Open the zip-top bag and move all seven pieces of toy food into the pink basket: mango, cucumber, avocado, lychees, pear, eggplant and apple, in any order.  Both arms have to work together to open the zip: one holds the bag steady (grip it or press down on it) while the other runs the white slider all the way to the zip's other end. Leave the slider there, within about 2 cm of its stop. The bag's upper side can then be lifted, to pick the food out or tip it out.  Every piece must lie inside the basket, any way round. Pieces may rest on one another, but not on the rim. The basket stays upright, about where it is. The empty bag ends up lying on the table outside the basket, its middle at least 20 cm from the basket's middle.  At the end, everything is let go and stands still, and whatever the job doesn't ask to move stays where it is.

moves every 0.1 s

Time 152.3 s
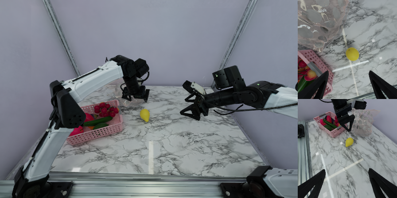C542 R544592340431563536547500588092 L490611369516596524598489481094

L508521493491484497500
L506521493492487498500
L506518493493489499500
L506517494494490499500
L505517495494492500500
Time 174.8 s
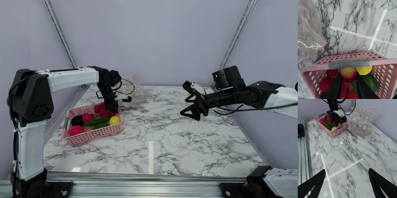C542 R544592340431563536547501588092 L455627365513599503525500403032

L501501500500500500492
L501501500500500500492
L501501500500500500492
L500501500500500500492
L500501500500500500495
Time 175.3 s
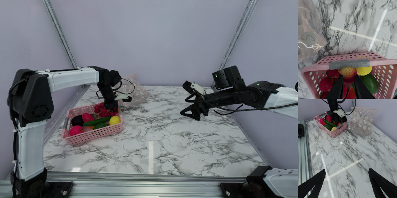C542 R544592340431563536547501588092 L456627365513599503526500403024

L500501500500500500495
L500501500500500500506
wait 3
L499499499
L498497499
L495493498
L492489497
L487488496
L483487494
L484487495
L482489495
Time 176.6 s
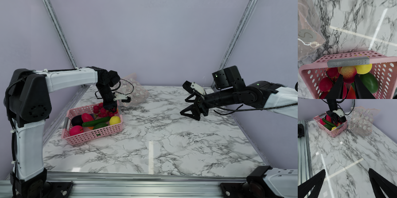C542 R544592340431563536547501588092 L454627365513599503526499403024

L483491497
L483493496
L485494497
L486497497
L487499498
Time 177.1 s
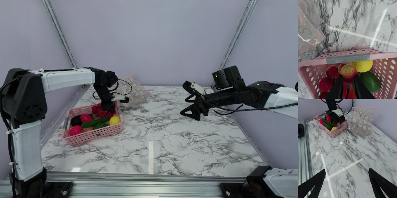C542 R544592340431563536547501588092 L452628364515599504525500403024

L487500498
L486500498
L486499498
L485498498
L485497498499500503500
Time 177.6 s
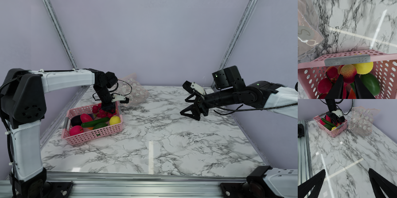C542 R544592340431563536547501588092 L453629364516599504525500403024

L485497498499500503500
L485497498499499503500
L486497498499500503516
L489497497499500503516
L494496497499500502512
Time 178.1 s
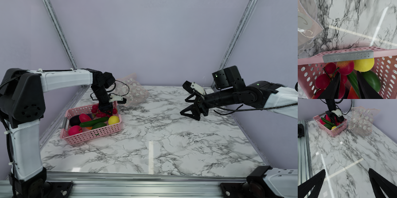C542 R544592340431563536547501588092 L448629364513599502526499403038

L502495499
L507494500
L507494502502501498500
L507495503502501498508
L506497503502501498508
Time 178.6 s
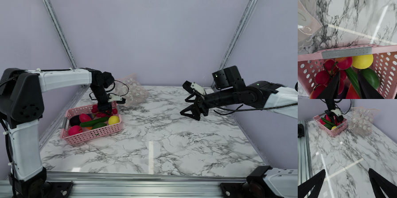C542 R544592340431563536547501588092 L447629363512599502526499403043

L505498503501500498505
L505498503
L505498503
L504498503
L504498503
L503498503
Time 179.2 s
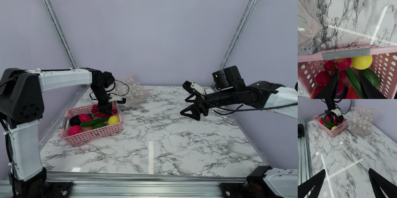C542 R544592340431563536547501588092 L448628363513599502526499403046

L502499502
hold
hold
hold
hold
hold
L499502500
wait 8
L499497499
L499492499
L497479499
L496466499
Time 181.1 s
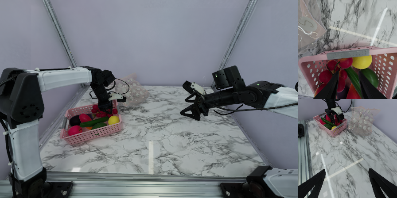C542 R544592340431563536547501588092 L449625364514599504525500403046

L491455493500500500508
L487449487499499500508
L479446478498497500523
L474440473499495499518
L471441470500493498529
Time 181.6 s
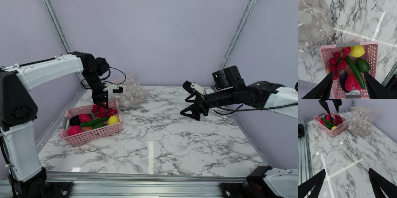C542 R544592340431563536547501588092 L446607362516599507528502404073

L471444469499492497518
L477457473499493497518
L482470478498495498507
L488485484497497499500
L492493489497498500500
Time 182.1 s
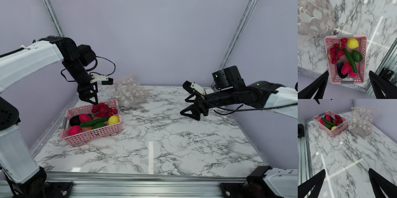C542 R544592340431563536547501588092 L440594356518598509533502406094

L494496494
L495496496
L495495497
L496495497
L496496497
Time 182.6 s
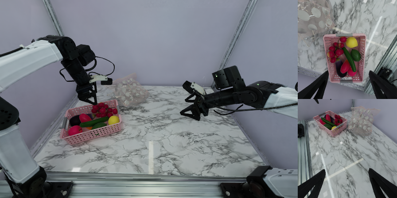C542 R544592340431563536547501588092 L439594355518598508534501406094

L497497498
L499498498
L500498499
hold
hold
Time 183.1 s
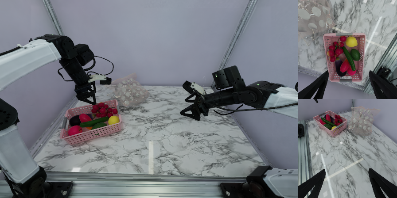C542 R544592340431563536547501588092 L438593354518598508535501406094

hold
hold
hold
hold
hold
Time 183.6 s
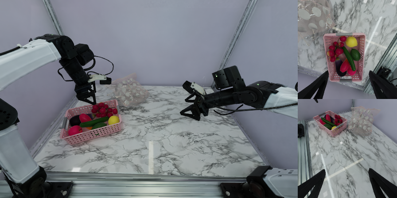C542 R544592340431563536547501588092 L438593354518598508535501406094

hold
hold
hold
hold
hold
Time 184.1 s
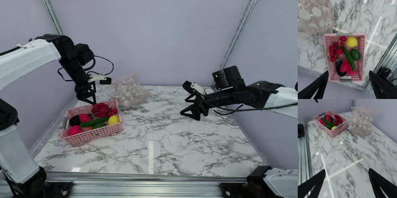C542 R544592340431563536547501588092 L438593355518598508535501406094

done
